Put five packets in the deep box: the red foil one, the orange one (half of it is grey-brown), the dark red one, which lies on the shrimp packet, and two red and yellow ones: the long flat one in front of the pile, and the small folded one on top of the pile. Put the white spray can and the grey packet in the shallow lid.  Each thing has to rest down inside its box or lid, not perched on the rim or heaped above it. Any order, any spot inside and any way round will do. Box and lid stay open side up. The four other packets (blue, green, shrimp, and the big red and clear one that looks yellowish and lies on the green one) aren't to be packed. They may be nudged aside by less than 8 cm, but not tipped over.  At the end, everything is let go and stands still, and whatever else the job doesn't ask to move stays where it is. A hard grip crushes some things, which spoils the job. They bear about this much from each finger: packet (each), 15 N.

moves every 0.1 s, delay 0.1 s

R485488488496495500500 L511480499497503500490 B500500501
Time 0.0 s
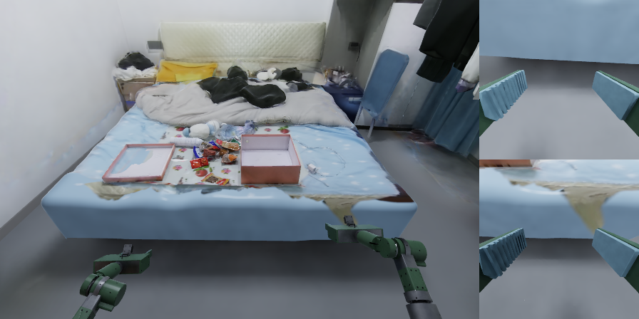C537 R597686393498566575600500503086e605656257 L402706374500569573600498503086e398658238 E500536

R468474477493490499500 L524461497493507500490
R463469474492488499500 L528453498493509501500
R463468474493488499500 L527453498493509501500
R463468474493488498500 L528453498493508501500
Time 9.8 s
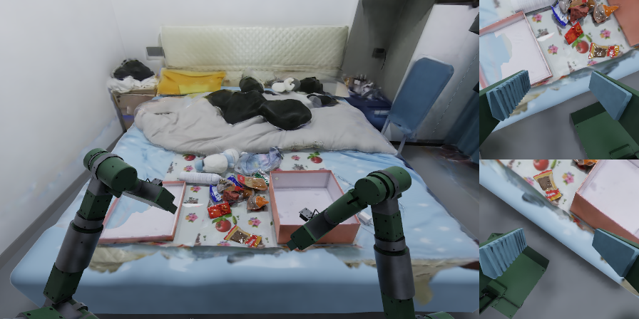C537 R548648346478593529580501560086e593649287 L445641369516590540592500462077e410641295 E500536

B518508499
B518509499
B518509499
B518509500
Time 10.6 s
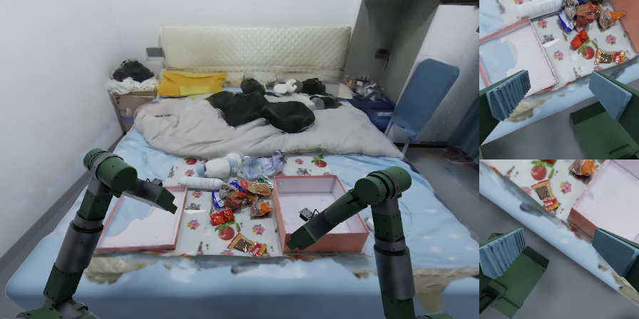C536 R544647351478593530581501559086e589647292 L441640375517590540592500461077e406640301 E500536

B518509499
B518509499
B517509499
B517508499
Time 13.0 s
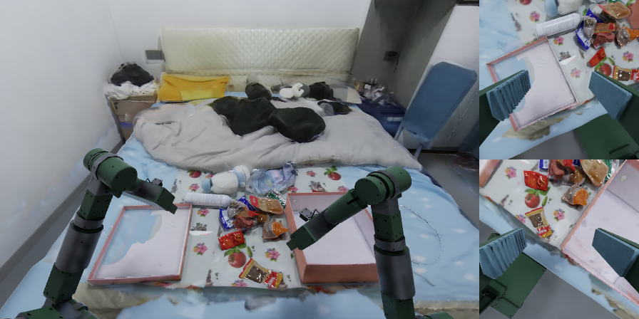C536 R542643349478593530581501559086e586643290 L438636373517590539592500461077e403636299 E500536

B518509499
B518508499
B518508499
B518508499
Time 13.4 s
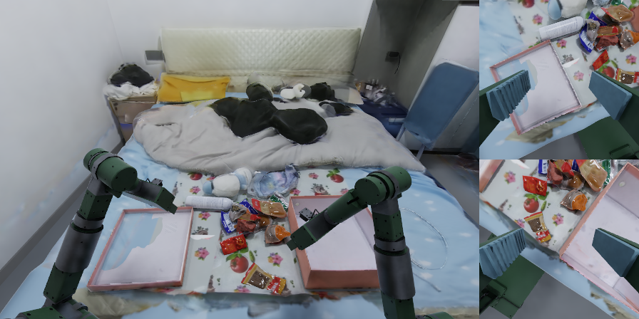C536 R546640349478593529580501559086e591640291 L442633372516590540592500462077e408633298 E500536

B518508499
B517509499
B517509499
B517509500
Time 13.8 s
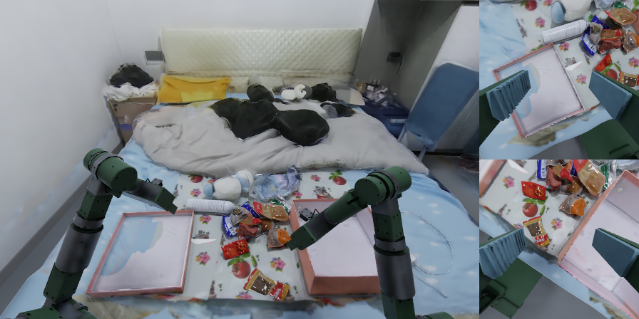C536 R544639346478593530581501558086e588640286 L441632370517590539592500460077e406632296 E500536

B518508499
B518508499
B518508499
B513507499
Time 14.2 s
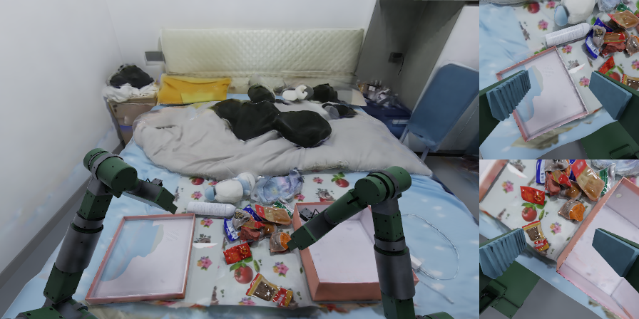C536 R540644349478593530581501559086e584645290 L436637373517590540592500461077e402637298 E500536

B509505500
B504503500
hold
hold
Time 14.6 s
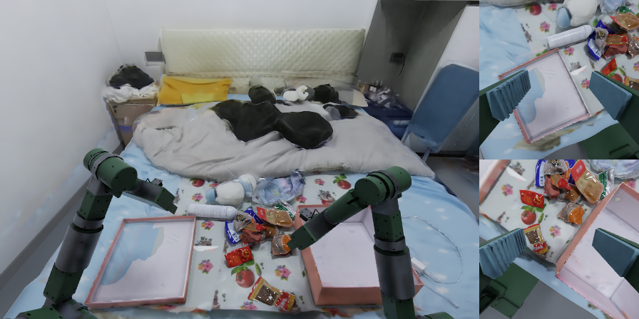C536 R543645348478593530581501558086e587646288 L440638372517590539592500460077e405638299 E500536

hold
R493512498498497499500e499503496
R477545491495490495500e498510484
R462581479491483491500e497516472
R457602464488480489500e496519466
R464598457489481490500e497516467
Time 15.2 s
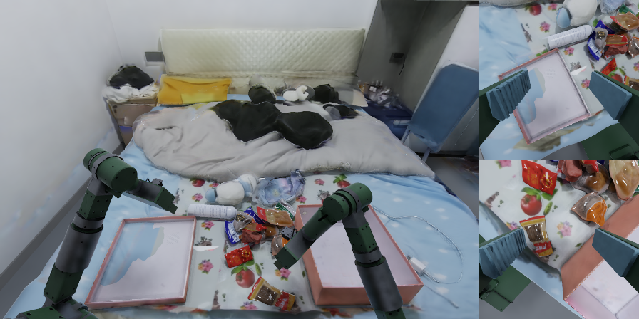C536 R532668343482597518570499571086e587650281 L440638372517590539592500460077e405638299 E500536

R478567466493487493500e498511477
R492527485497495497500e499504490
R498505497
hold
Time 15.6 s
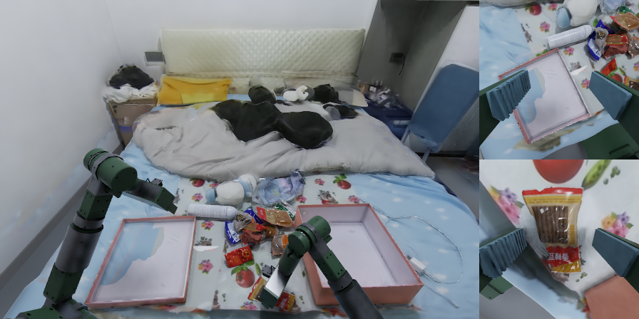C536 R524691331489599507558501581086e586654273 L440638372517590539592500460077e405638299 E500536

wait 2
R500502500
R500504500
R500505500
R500505499
R499505499
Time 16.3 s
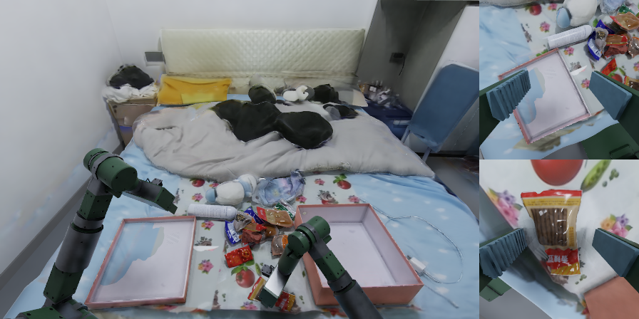C536 R524692332488599508558501581086e586654273 L440638372517590539592500460077e405638299 E500536

R499505500
R499505500
R500505499
R500505499
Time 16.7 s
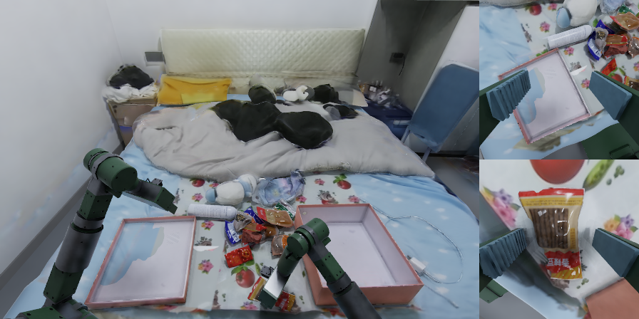C536 R524693332488599508559501581086e586654272 L440638372517590539592500460077e405638299 E500536

R499505499
R499505500
R500505500
R500505499
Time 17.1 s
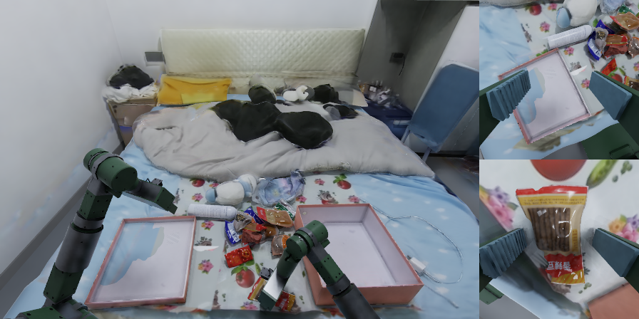C536 R523695332488599508558501581086e586654271 L440638372517590539592500460077e405638299 E500536

R499505499
R499505500
R500505500
R500504499
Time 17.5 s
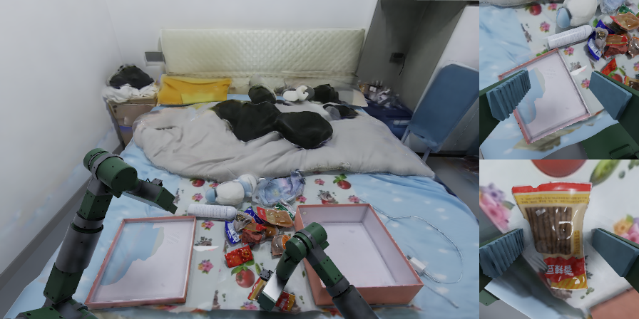C536 R523698332488599508558501581086e586655270 L440638372517590539592500460077e405638299 E500536

R499505499
R499505499
R500500500
R500500500
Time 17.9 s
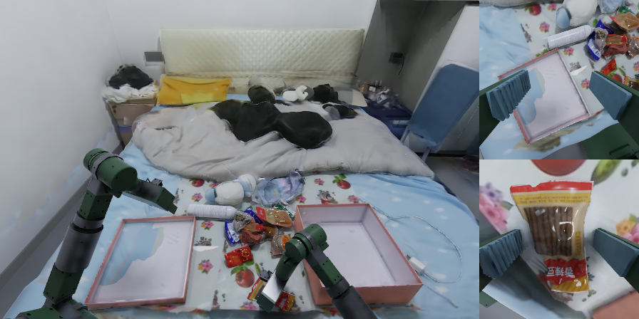C536 R523698332488599508559501581086e586655270 L440638372517590539592500460077e405638299 E500536

R500501499
R500499499
R501499499
R501499499
R500499500
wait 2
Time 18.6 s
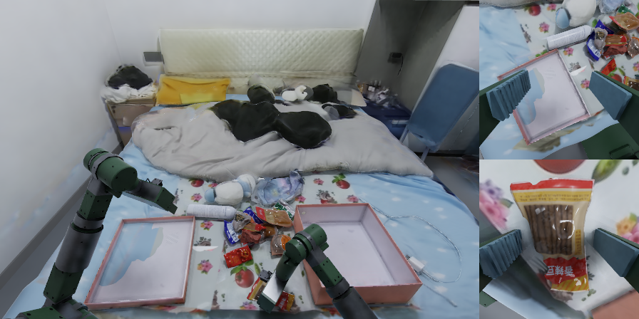C536 R523698331488599508558501581086e586655270 L440638372517590539592500460077e405638299 E500536

R500500499500501500495
R500500500500501500495
R500500500500500500493
R500501500500500500493
R500501500500500500493
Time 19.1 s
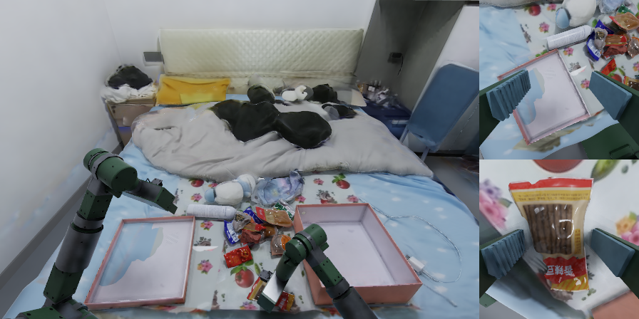C536 R523698332488599508559500581079e586655270 L440638372517590539592500460077e405638299 E500536

R500500500500500500493
R500500500500500500493
R500500500500500500493
R500500500500500500493
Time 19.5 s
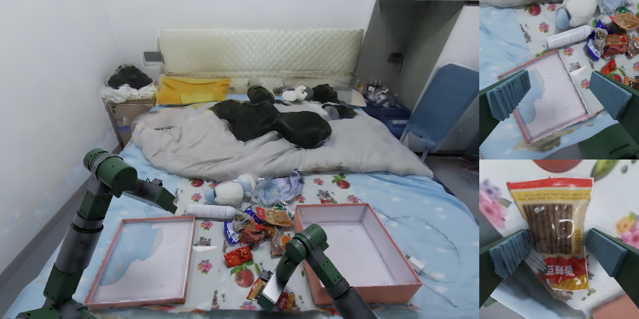C536 R523698332488599508559500581069e586655270 L440638372517590539592500460077e405638299 E500536

R500500500500500500493
R500500500500500500493
R500500500500500500493
R500500500500500500493
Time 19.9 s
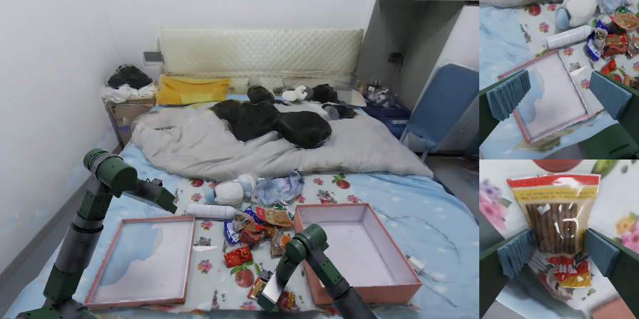C536 R523698332488599508559500581062e586655270 L440638372517590539592500460077e405638299 E500536

R500500500500500500493
R500501500500500500493
R500500500500500500495
R500500500500500500506
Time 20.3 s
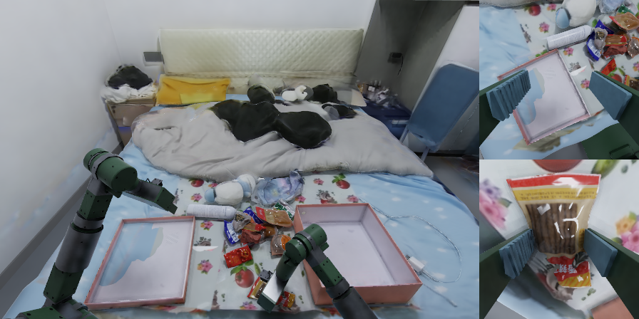C536 R523698332488599508559500581060e586655270 L440638372517590539592500460077e405638299 E500536

R502477502
R505454504
R507446509500494500500
R509447510500488500500
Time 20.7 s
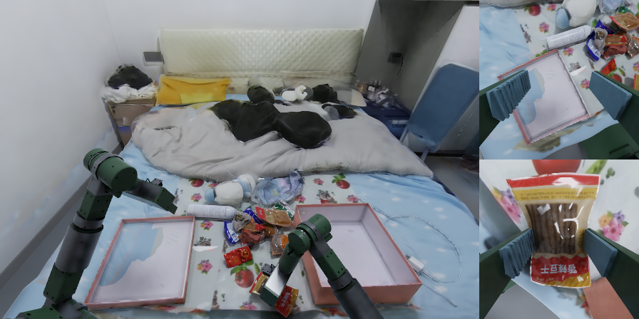C536 R525687332489599507557501582060e586653275 L440638372517590539592500460077e405638299 E500536

R513447512501487500500
R515448513501486500500
R525454513500486500500
R534459513500487500500e533476535
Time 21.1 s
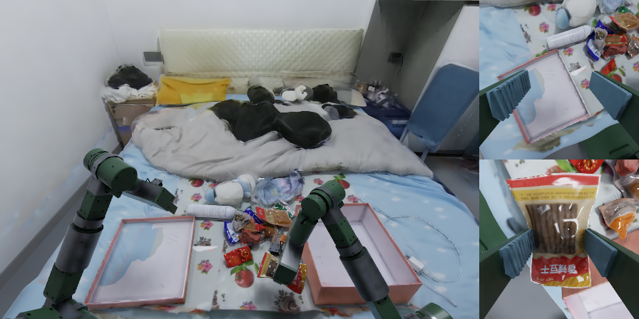C536 R530665336488599504539501592060e588645289 L440638372517590539592500460077e405638298 E500536

R542465512500487500500e544475531
R546468511501486500500
R547470509501487500500
R547470508500487500500e548473517
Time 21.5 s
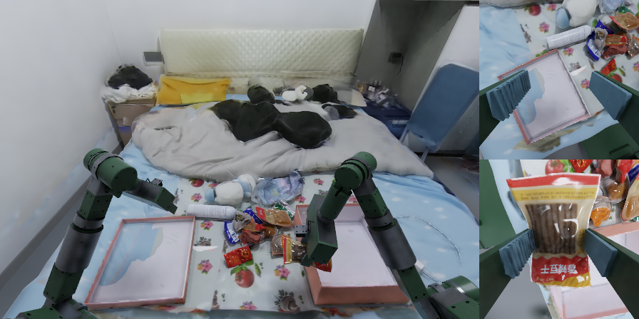C536 R547650340486599502519501598060e603635301 L440638372517590539592500460077e405638299 E500536

R547470507500487500500e556466517
R549470507500486500500
R529482505500492500500
R508495502e511492502
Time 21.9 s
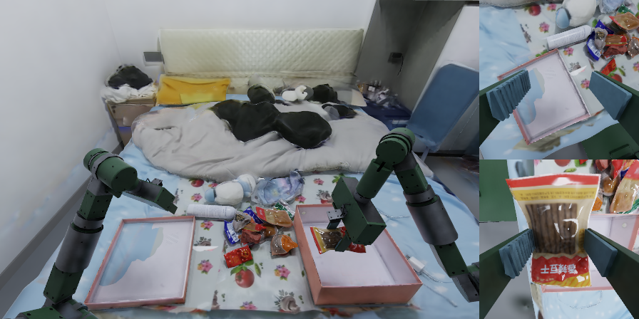C536 R566638343486599499500501600060e621625306 L440638372517590539592500460077e405638299 E500536

Re505497501
hold
hold
hold
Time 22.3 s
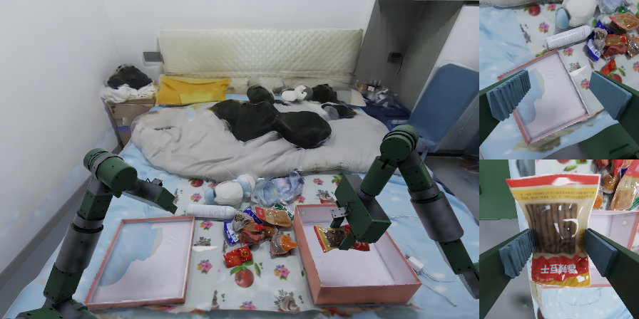C536 R567638343486599498499502600060e624623306 L440638372517590539592500460077e405638298 E500536

R502506502e503502497
R508521507499500502500e512507488
R516542513498500503500e522513476
R528562515498501503500e530516466
R541575514e535517457
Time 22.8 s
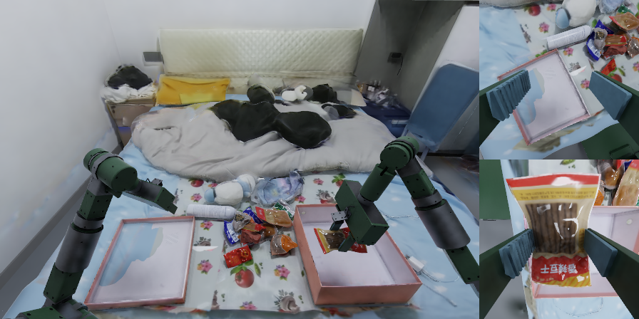C536 R571650348482598498499502600060e630626300 L440638372517590539592500460077e405638298 E500536

R553582510e536514453
R562582503501501499500e535511453
R563574496501501497500e531507456
R555558492501500496500e524502466
